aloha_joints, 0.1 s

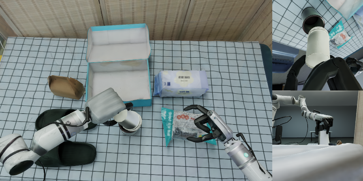R joints 9 -80 31 -84 -121 48 76, 363 -199 223, 1 97 23, 100 -1 -1, 89, tips -25 76 134, -36 150 141, -31 78 85, -43 79 67, -60 77 59. L joints -64 -59 -11 -106 76 37 13, 397 23 235, -20 -46 -86, 63 -74 25, 50, tips 12 88 126, 30 129 147, 30 81 88, 41 81 70, 55 84 57. Camera 221 -28 870, 38 0 -92, -2 -100 -1
[-1.121, -1.023, -0.190, -1.843, 1.318, 0.645, 0.224, 0.52, 0.012, 0.088, 0.126, 0.030, 0.129, 0.147, 0.030, 0.081, 0.088, 0.041, 0.081, 0.070, 0.055, 0.084, 0.057, 0.158, -1.395, 0.543, -1.466, -2.105, 0.837, 1.329, 0.91, -0.025, 0.076, 0.134, -0.036, 0.150, 0.141, -0.031, 0.078, 0.085, -0.043, 0.079, 0.067, -0.060, 0.077, 0.059]

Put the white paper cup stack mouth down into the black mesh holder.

[-1.168, -1.016, -0.179, -1.849, 1.270, 0.611, 0.330, 0.46, 0.012, 0.088, 0.126, 0.030, 0.129, 0.147, 0.030, 0.081, 0.088, 0.041, 0.081, 0.070, 0.055, 0.084, 0.057, 0.159, -1.395, 0.543, -1.466, -2.105, 0.837, 1.329, 0.98, -0.025, 0.077, 0.134, -0.036, 0.150, 0.141, -0.031, 0.078, 0.085, -0.043, 0.079, 0.067, -0.060, 0.077, 0.059]
